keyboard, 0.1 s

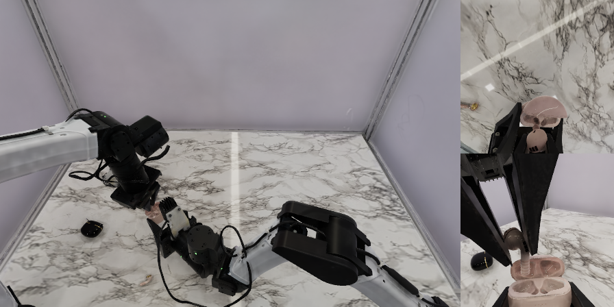R -173 585 423, -72 -1 69, 69 4 72, 49. L -191 534 422, 9 99 13, 43 -16 89, 15. Camera 673, 1 66 75, 100 -2 0

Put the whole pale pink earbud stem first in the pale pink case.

R> x11 L> f1 x1
